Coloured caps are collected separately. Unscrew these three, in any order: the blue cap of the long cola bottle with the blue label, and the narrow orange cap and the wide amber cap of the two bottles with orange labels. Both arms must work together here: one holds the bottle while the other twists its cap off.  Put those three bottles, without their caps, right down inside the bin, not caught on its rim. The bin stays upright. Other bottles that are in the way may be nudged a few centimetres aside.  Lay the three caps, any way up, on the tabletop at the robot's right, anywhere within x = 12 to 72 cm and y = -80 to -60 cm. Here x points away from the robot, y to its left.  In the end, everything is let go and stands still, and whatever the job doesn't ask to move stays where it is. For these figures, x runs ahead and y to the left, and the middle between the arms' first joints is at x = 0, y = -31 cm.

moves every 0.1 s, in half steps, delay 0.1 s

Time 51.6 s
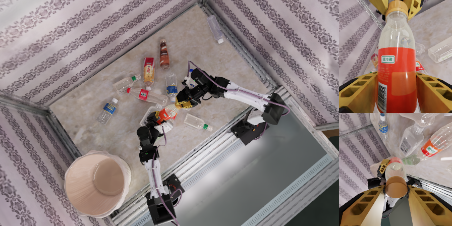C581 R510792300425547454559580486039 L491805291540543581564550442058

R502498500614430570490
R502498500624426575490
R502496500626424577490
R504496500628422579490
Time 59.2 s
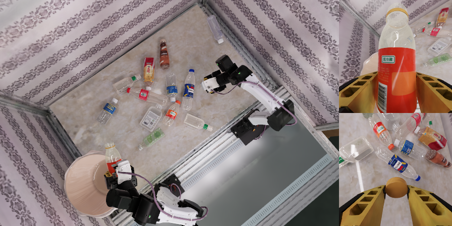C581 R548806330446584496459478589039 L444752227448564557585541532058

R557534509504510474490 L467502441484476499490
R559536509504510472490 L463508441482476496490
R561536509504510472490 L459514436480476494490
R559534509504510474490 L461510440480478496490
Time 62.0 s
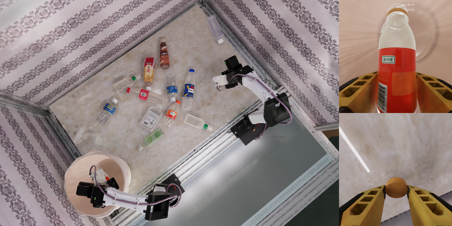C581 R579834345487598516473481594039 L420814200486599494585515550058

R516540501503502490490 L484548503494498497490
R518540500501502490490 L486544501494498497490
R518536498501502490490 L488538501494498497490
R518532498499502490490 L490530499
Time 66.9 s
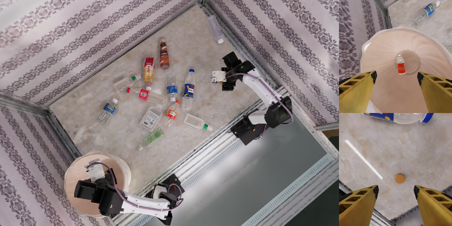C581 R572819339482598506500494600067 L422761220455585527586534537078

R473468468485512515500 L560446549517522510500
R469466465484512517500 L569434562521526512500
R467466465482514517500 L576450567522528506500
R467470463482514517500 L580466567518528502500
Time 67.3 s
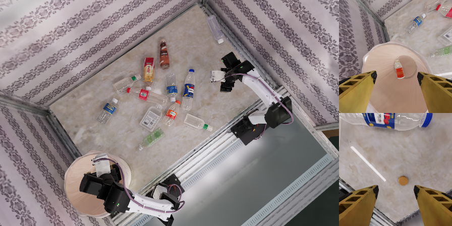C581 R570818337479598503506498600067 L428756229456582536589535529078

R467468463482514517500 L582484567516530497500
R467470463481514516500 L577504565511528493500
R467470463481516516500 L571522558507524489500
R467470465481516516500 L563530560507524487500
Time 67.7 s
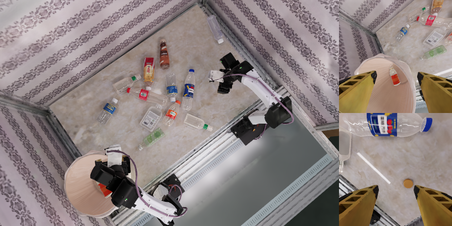C581 R566816335475597499514504599067 L440756240466582545594531514078

R473472468485510515500 L541514542509514493500
R473472469485510515500 L535512541510514497500
R473470468483510515500 L540516548510516497500
R469470467481512514500 L549530557508520495500
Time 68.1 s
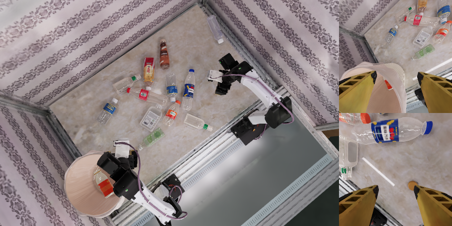C581 R563816333471596496520510597067 L447763246477586545597524504078

R473470469485508513500 L534514543510514497500
R473472469483510513500 L532514543510512497500
R473474468481510514500 L536518547510514497500
R469472467481512514500 L549534555506518495500
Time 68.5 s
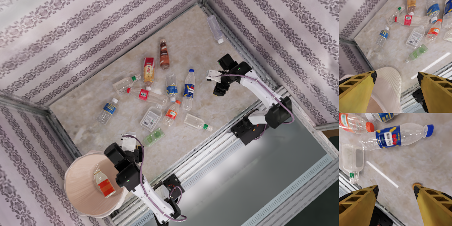C581 R561814331468594493526515595067 L453770252486588545598519494078

R472474471483508513500 L537518541508512497500
R472472471483510513500 L533518541510510497500
R470472471483510515500 L536524545510512495500
R469472469481512514500 L548540552507516493500
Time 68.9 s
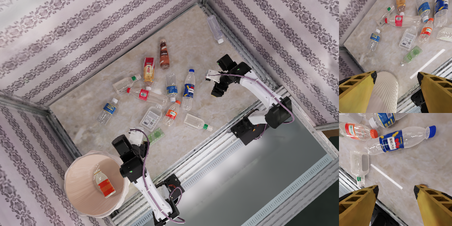C581 R558813329464593491531521593067 L460777258493590544598515485078

R472474471485508513500 L535522541508512495500
R470472473483508515500 L534522545510512495500
R468472473483510515500 L540532550509512493500
R464470473481512516500 L553548555505518490500
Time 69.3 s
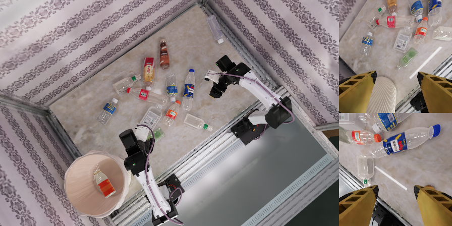C581 R556813327462592487536527589067 L466784263499590543597512478078

R468472477485508515500 L540532546507512493500
R468470479485508515500 L538532547509512491500
R466470479485510515500 L544536548509512491500
R462468477482510517500 L556548553507516489500
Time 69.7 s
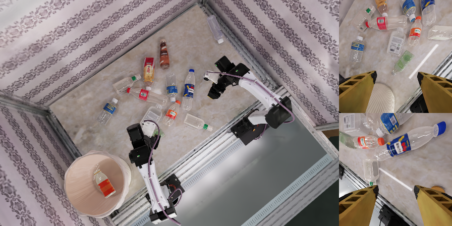C581 R554812324459590484540534585067 L473792268504591541595508471078

R468470479487508515500 L544534544507512491500
R466468481486508517500 L542534544509512491500
R463468483486510517500 L548536546509512491500
R459466482486510519500 L556546547507516491500
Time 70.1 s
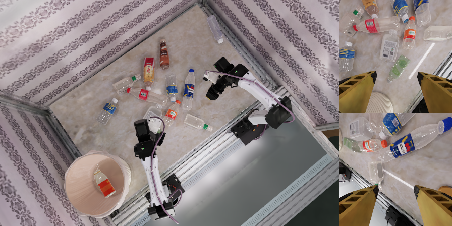C581 R552811322457588481545540580067 L479799272510592539593505464078

R463468485488508517500 L547536540507512491500
R465468485488506517500 L539528536509510491500
R469470485490504517500 L535520533509508491500
R469470487490504517500 L537520531509508491500
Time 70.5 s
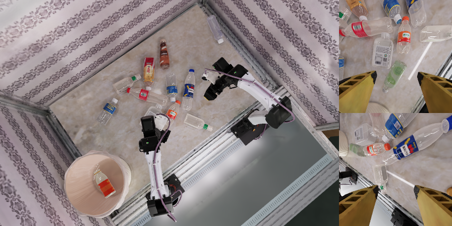C581 R549810321454586479548544575067 L485807276514592537591503458078

R471470487493502515500 L536520527507508491500
R473472488493502515500 L530516523507506493500
R473472488495500514500 L526512522507506493500
R475472488495500514500 L524510520507506493500
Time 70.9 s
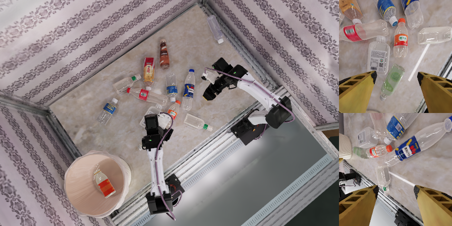C581 R548809320452585478550547572067 L489810278517591537590502456078

R475472488495500514500 L525512518505506492500
R477472490495500516500 L525510516505506492500
R477472490497500516500 L525512516505506492500
R477472490497498514500 L521508514505504492500
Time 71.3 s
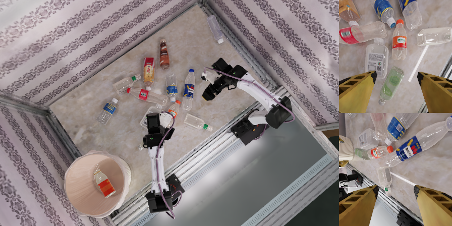C581 R547809320451584477551549571067 L491812280518591537589501454078

R479474490497496514500 L517504512505502494500
R481474490499496514500 L515500511505502494500
R483474490499496514500 L513498509505502494500
R483476492499496514500 L511498507505502494500
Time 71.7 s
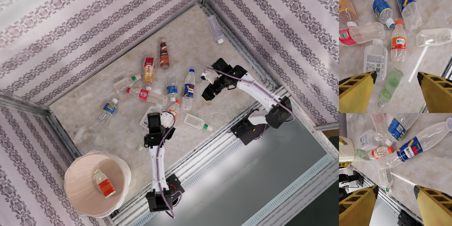C581 R546809320450584477551550570067 L492813280519591537589501454078

R483476490499496512500 L511498507505502494500
R485478493499496512500 L511500507503502494500
R488480495501496508500 L510498505
R492484499501498506500 L506498503
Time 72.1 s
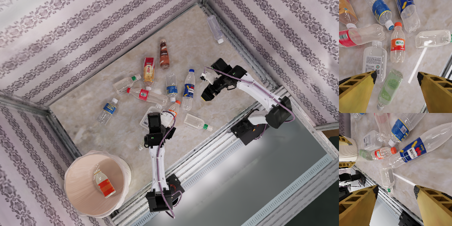C581 R545808318448582475549552570067 L493813281521590538588500453078

R496488502
R500494500
hold
hold
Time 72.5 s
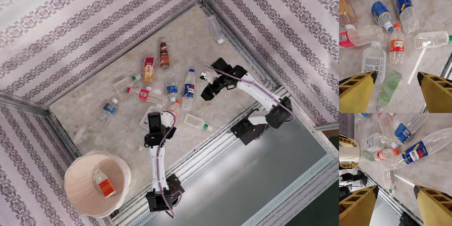C581 R544806318446580475547553570067 L493813281522590539588499453078

hold
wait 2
L507512511
L516526521500498502500
L525548532
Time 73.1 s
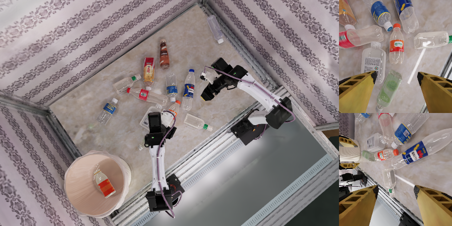C581 R544806318446580475547553570067 L494814282522590538588498453078

L527564538502494502500
L515560535502492504500
L507562537504490504500
L501558536507492507500
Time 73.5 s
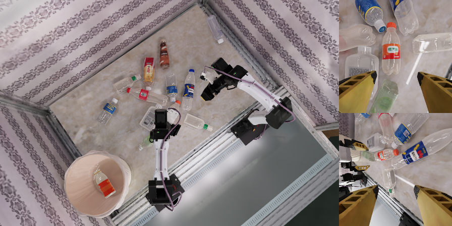C581 R544806318446580475547553570067 L500824286524590536588496452078

L499560532507494507500
L496542524505494506500
L494532522507494507500
L492528519507496507500
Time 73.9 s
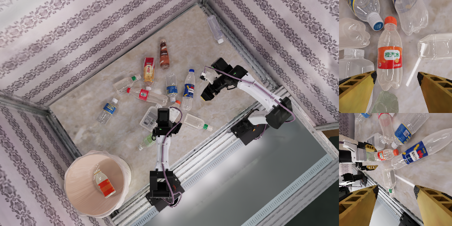C581 R544806318446580475547553570067 L502833289523590536588496453078

L493532515505496506500
L491534511501496506500
L491528509501496506500
L489524507503496506500
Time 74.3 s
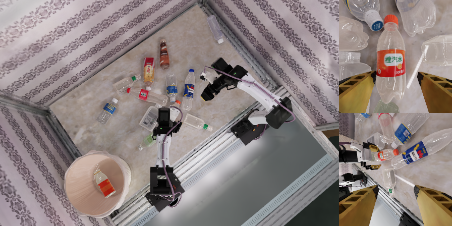C581 R544806318446580475547553570067 L502837291523590538589497454078

L490522505501498506500
L490524505501498506500
L492524505501498506500
L492518503501498506500
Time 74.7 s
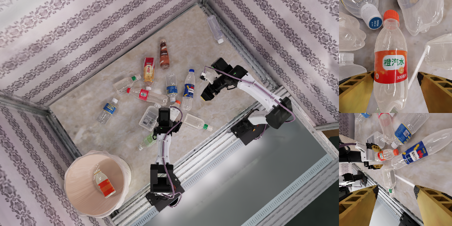C581 R544806318446580475547553570067 L502840291523590538589497454078

L490512501501498506500
L490506503501498506500
L490506501501498506500
L490506499499498506500
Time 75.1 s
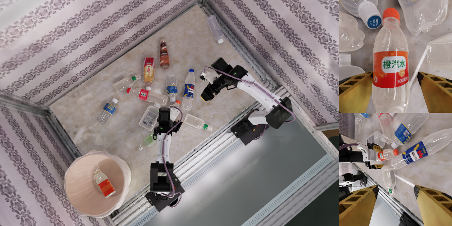C581 R544806318446580475547553570067 L502841292523589539589497454078

L490506499499496506500
L490506499
L494506499
L496504500
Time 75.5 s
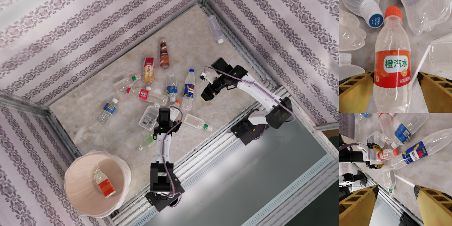C581 R544806318446580475547553570067 L501841292521590539589499455078

hold
hold
hold
hold
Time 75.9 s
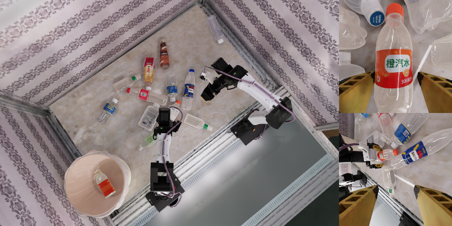C581 R544806319446581476547553570067 L501842292520590539589500455078

L502500500500502500460
L500500500500502500460
L500500500500502500460
L502500500500502500460
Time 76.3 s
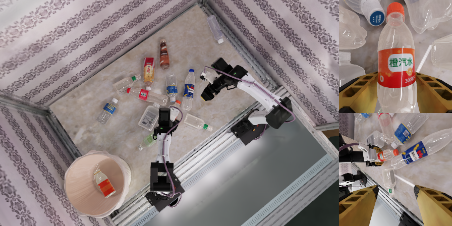C581 R544806319446581476547553570067 L501842292520590539590500455055

L502500500500502500460
L500500500500500498460
R492496495496506502500 L502478500
R485492493490510505500 L502456500
R475488486483514507500 L500426500502502498490
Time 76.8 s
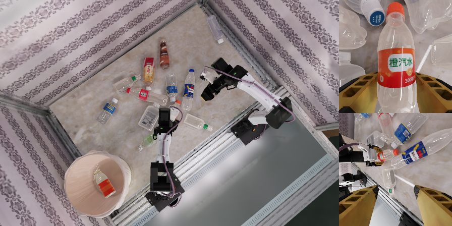C581 R544806318446581476548553570067 L501842292520590539590500455055

R468482481477518510500 L496398502506506499490
R460478478475520514500 L494374505512510497490
R452472476469524515500 L487366511524520496490
R446468473462528517500 L479372508531530493490
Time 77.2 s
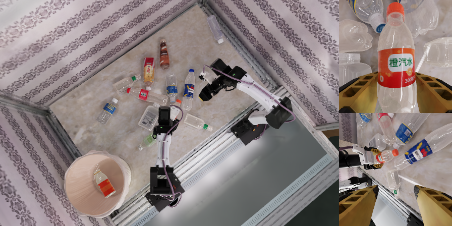C581 R541804317444578474553559562067 L501833292520590539588500453055

R442464471458530518500 L469390505535536493490
R440460471456530520500 L471400506537542493490
R442460471454530518500 L479406508543544494490
R444462471452528518500 L483408511547546494490
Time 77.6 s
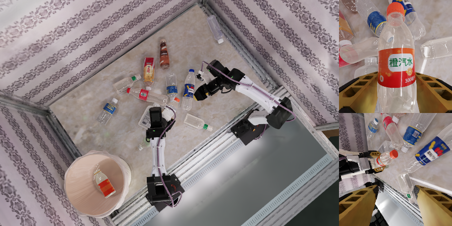C581 R534800314436571470556570544067 L495823293528584546582504443055

R446464471450528516500 L483410511551546494490
R448464471448526516500 L483412511555546495490
R450462474452524516500 L487420509555544495490
R456462476457520514500 L494426505551540494490
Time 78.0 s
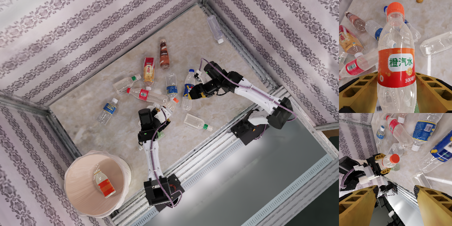C581 R526795310428561467558579521067 L490816294539575554571513431055

R462466481463518513500 L498434502545536496490
R473474484471512512500 L504442500536528497490
R479480484475508510500 L502446498532524497490
R481482484479506510500 L502450496530520497490
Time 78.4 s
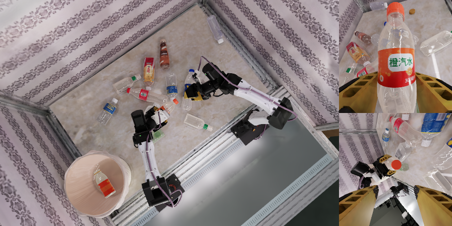C581 R521791309423554466556583503067 L489812295548566558561522424055

R481482484479506510500 L496452496528518496490
R481482482479504510500 L497454494528516496490
R481482484479504510500 L496452496528516496490
R483482484481504510500 L499454494526516496490
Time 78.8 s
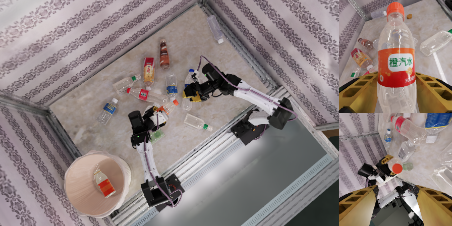C581 R519789308421550466555583494067 L488811295552561560557528423055

R489488485485502509500 L500456496522514498490
R493492485489500507500 L502460496518510498490
R495492488493498507500 L502464496516508497490
R497494488495496508500 L500464496514506497490
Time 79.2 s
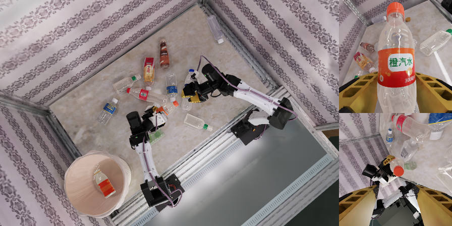C581 R518788308419548465554583488067 L488809295555558561554531422055

R497496488495496508500 L500466496512506497490
R497496488495496508500 L500468496510504497490
R497496490497496506500 L502474496508502499490
R499494494 L502482498
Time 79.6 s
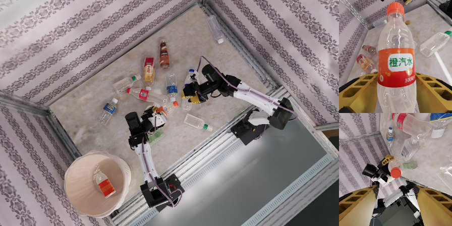C581 R518788307419546464553584487067 L487807294557555562553534422055

R498496498 L500492500
hold
L498504500
hold
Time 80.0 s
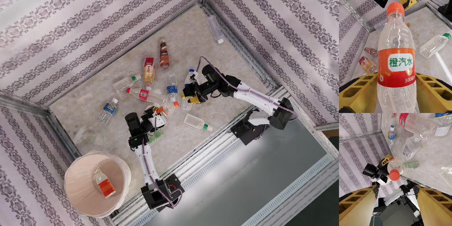C581 R517787307418544463551585488067 L488805294557553563552535422055

L498504502
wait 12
R482504494494498495500
R469508489491498493500
R465508489491498493500
R460506497492500495500
R462498503
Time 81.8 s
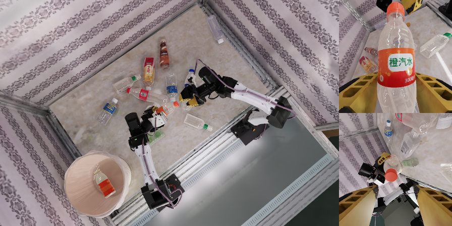C581 R515790303421546459555582486067 L488805294557553563552536423054

R461494505
R461494507504504504500
R463494511504506504500
R463496513504506504500
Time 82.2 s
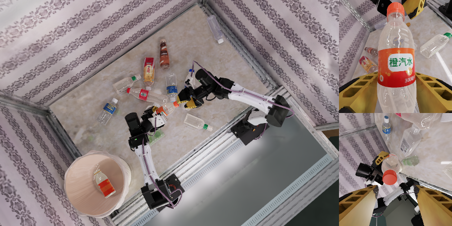C581 R513791301422546457556581485067 L488805294557553563552536423054

R463498513504506504500
R463498511504506502500
R469496513504506502500
R473494516504506502500
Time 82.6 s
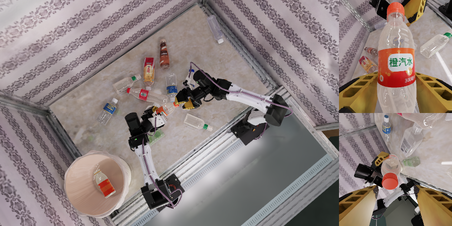C581 R510793300422546457556581485067 L488805294557553563552536423054

R476490518504506504500
R476488518504506504500
R478488518504506504500
R479490516504506504500
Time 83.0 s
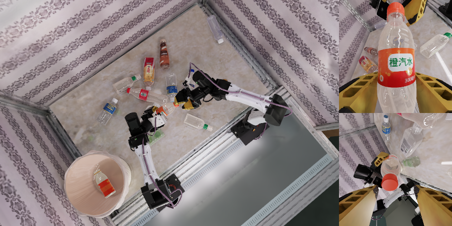C581 R510793300422546457556581485067 L488805294557553563552535423054

R483490515504506504500
R487492509
R494494505
R496498502
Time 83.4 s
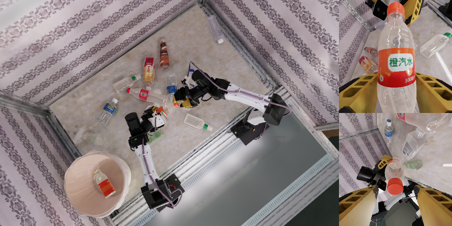C581 R507792302420545460555582485067 L488805294557553563552535423054

hold
hold
hold
hold
R502502498500498500460
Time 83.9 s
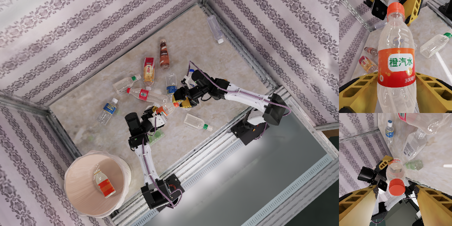C581 R507791302420545460554583485067 L488805294557553563552535423054

R502502498500498500460
R502502498500498500460
R502500498500498500470
R502500498500498500471
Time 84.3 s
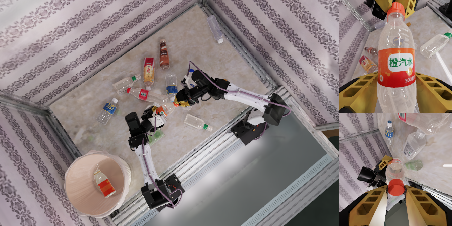C581 R507792302420545461554583485029 L487805294557553563553535423054

R502500498500498500471
R502500498500498500471
R502500498537478517490
R502500498571460534490
R502500498602444549490
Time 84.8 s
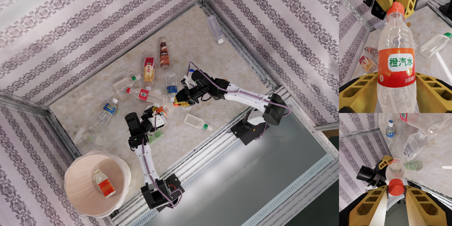C581 R507792302420546461552585493029 L487805294556553563553535423054

R502498498617434558490
R502498498627430561490
R504498498629428563490
R504498498631428564490
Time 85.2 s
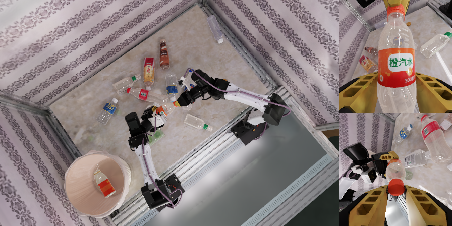C581 R507792302420546461522583551029 L487805295556554563553536423054

R506496499631426564490
R506496499633426566490
R506494499633426566490
R506494499631426566490
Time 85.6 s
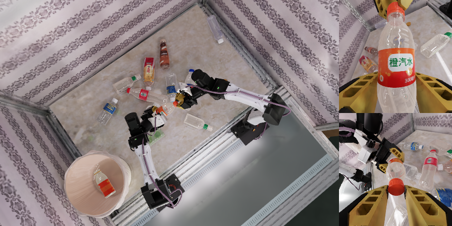C581 R507792303420545461477536590029 L487805295556554563553535423054

R506494497631426564490 L502498498
R514490497594446546490 L502496498
R518488500558464529490 L504496498
R520488500529480515490 L504496498
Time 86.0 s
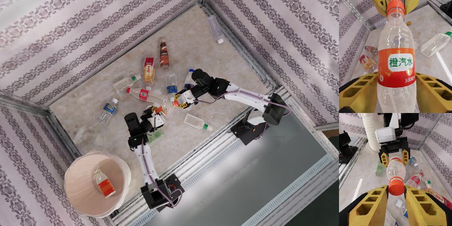C581 R507792303419545462447475581029 L487805294556554563553535423054

R524484498511488507490 L502496498
R528482500504494502490
R532482503
R534480503
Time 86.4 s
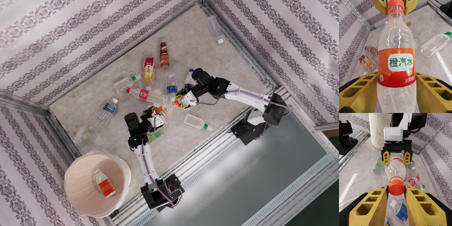C581 R508792304420545461443464574029 L487805294556554563553535423054

R530482501
R524482496
R521480494
R519480494
